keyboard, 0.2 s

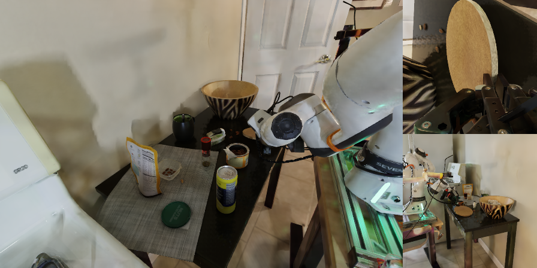R 241 454 680, 13 62 77, -7 78 -62, 12. Camera 508, -2 52 85, 100 4 0

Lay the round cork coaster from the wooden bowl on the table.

> f7 w1 x12
